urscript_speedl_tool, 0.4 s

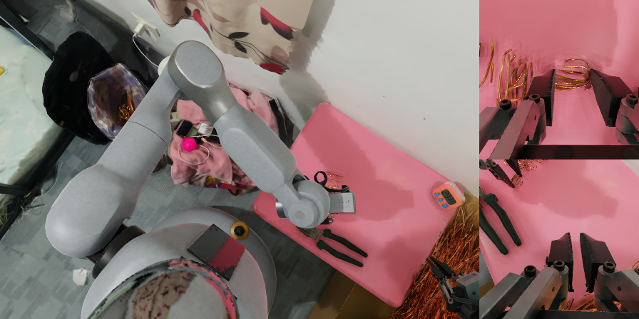R 447 879 -87, -28 71 64, 92 0 40, 11. L 254 1019 44, 41 91 1, 2 0 -100, 34. Camera 1669, 0 98 17, 100 0 0

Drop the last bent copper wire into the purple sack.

speedl(in_tool([0.000, 0.000, 0.000, 0.00, 0.00, 0.00]), a=5) # right
rq_move(224) # right
speedl(in_tool([0.009, -0.001, -0.020, 0.00, 0.00, 0.00]), a=5) # left
rq_move(254) # left
